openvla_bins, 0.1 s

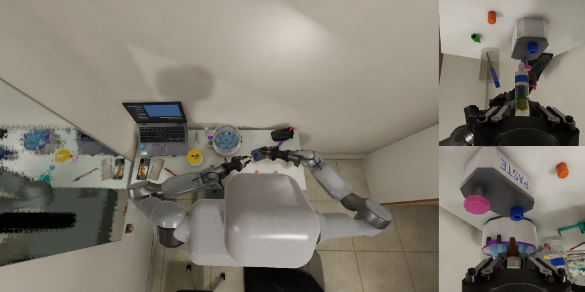R 259 28 1199, -74 -16 65, -46 83 -32, 19. L 185 73 1131, 84 -31 45, -47 -82 32, 24. Camera 1296, -2 -36 -93

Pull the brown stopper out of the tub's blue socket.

126 132 133 127 128 128 0 128 128 128 128 128 128 0
